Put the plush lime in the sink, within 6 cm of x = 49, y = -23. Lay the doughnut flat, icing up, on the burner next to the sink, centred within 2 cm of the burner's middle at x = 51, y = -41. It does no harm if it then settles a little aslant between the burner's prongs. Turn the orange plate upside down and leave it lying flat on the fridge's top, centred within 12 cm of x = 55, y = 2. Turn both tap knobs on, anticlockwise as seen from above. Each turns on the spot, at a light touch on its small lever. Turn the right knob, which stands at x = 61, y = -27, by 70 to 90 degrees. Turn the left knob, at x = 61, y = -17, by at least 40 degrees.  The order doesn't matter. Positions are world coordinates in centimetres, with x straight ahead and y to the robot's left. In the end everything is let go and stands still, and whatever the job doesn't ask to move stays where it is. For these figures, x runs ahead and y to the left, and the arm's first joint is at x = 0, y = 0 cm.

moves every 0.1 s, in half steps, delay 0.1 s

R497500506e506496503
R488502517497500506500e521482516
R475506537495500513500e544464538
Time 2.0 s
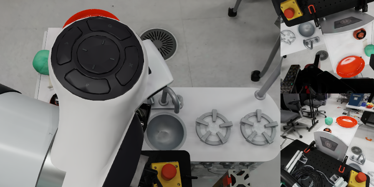C565 R484637308490596526404484522088e460571175

R456510564491500520500e571442570
R441516592488500525500e593422608
R427526615479502528500e599408649
R418542632475506526500e593402690
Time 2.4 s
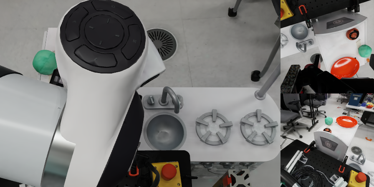C565 R478639314482596523405477522088e467567181

R412562646468510522500e569406726
R406584651466514513500e539418752
R403602654465516503500e499436767
R400616651466518493500e456458769
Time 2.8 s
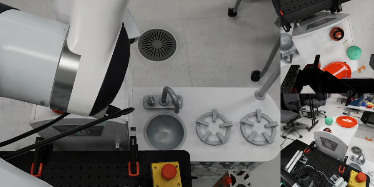C565 R464648331472595512409470528088e477555207

R402624647471518484500e416482755
R404626640477518475500e382504734
R408622630484516468500e361524702
R413612618491512467500e352540669
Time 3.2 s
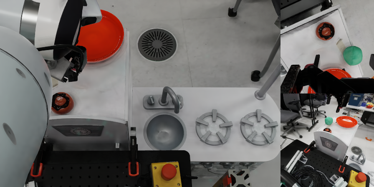C565 R447668350481598499410483540088e467552242

R419596604495510469500e353550633
R431574593502508470500e358552595
R445552579506506475500e378548566
R464532561506506480500e412536541
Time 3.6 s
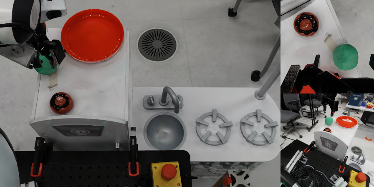C565 R434682361495600497409497542088e450557259

R485514542506506489500e448524524
R498500530503504494500
R502492520
R500490514
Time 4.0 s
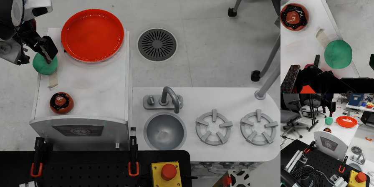C565 R433685365501600499410501543088e442560262

R495492510
R496494507
R494496505
R497498503
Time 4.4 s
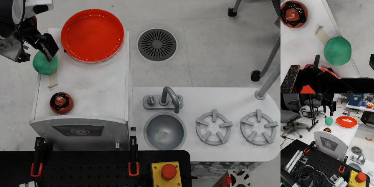C565 R433684366500600500410500544088e442560263

hold
hold
hold
hold
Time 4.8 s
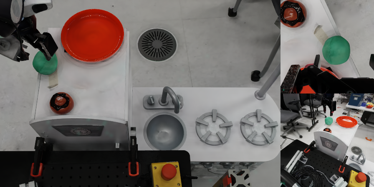C565 R432684367500600500410500544088e441561263

hold
hold
hold
R508510500
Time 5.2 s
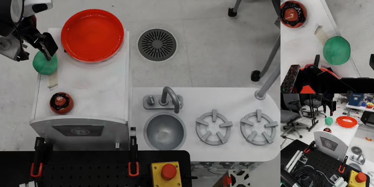C565 R432684367500600499410501544088e441561263

R516520502
R517544503
R515568505
R514574506
R511574509
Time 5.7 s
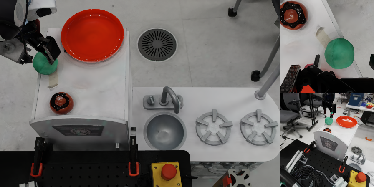C565 R433689366500600497411501545088e439563265

R508558509506498500500
R505540509506498500500
R505524509507498502500
R504512507507498502500
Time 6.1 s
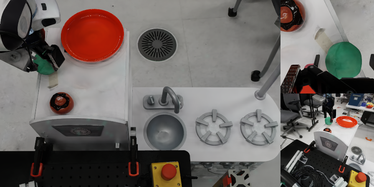C565 R434697366501600497411502545088e435566268

R504508507506498503460
R504506507506498503460
R503506506506498503460
R503506506506498503460
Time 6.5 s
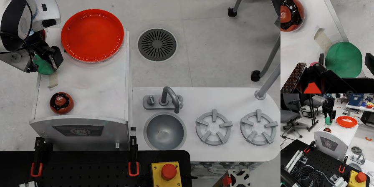C565 R434697366501600497411502545066e435566269

R503506506506498503460
R503506503504498502460
R506494497504498502460
R507480496501498501460
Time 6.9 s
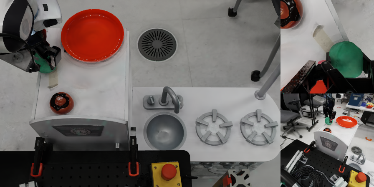C565 R435698368500600499410501545054e436566269

R513448493500500500460
R520418492
R520412489
R516416482
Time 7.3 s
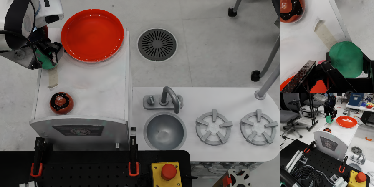C565 R437692370500600502410499544054e438564268

R506442478
R502464476494502497490
R499482476494502497490
R501490477493502496490
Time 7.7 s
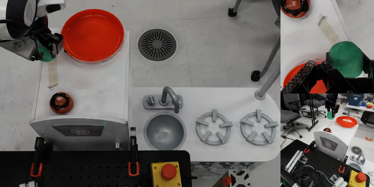C565 R437686370498600502410497543054e442561265

R502490479493502496490
R503488480494502497490
R502488484
R502488490
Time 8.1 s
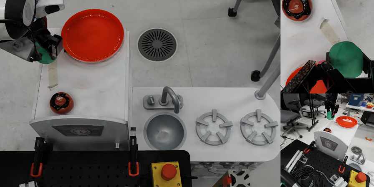C565 R437685368499600500410499544054e442561264

R502492493
R502496496
hold
hold
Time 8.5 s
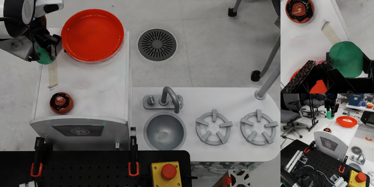C565 R438684367499600499410500544054e443560263

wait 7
R517502501
R535500497500502500490
R584500490500506500490
R625498484500508503490
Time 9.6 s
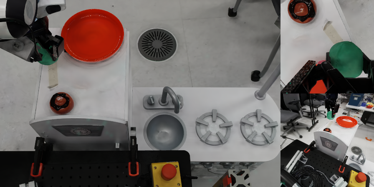C565 R442684366500600499411501546054e444560263

R658496478500508506490
R673494474503508509490
R676492472503508509490
R674492471504508510490
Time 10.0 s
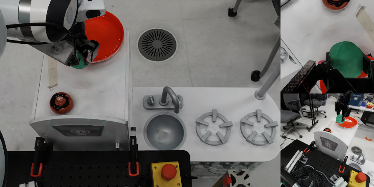C565 R467684363499600497415501552054e451559263

R669494476505508509490
R668494477505508509490
R666498478505508509490
R665500480504510510490
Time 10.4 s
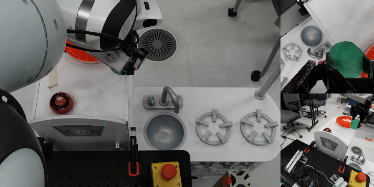C565 R495683357497600498418498557054e458558264

R662522482501510510490
R663542487500512508490
R642588493498512507490
R619628498498512507490
